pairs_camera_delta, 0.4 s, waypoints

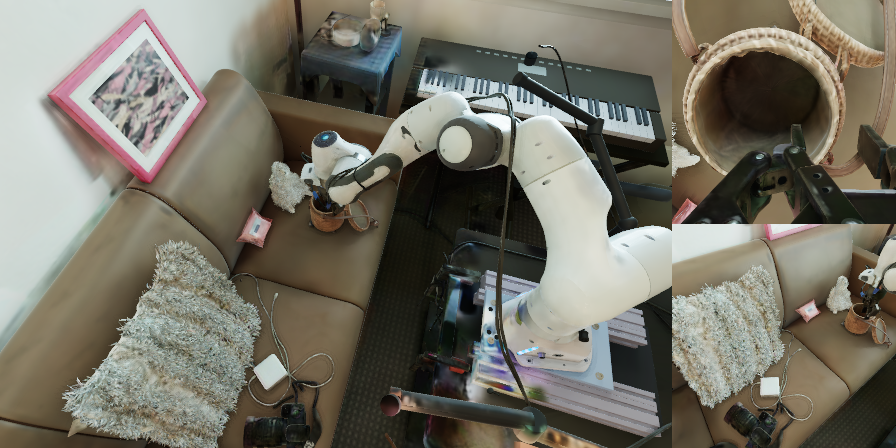R -15 -56 1275, 4 52 85, 57 68 -45, 45. Camera 1199, 0 -52 -85

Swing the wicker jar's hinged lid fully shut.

position x=+32 y=+51 z=-38 rotation rx=+19.9 ry=+0.8 rz=-19.4 grip=-45
